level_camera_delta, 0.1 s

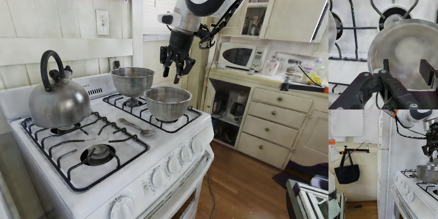R 31 156 608, -18 97 16, 72 24 -65, 50. Camera 330, 2 42 91, 100 -4 0

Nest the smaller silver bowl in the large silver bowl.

R532499465502497504501
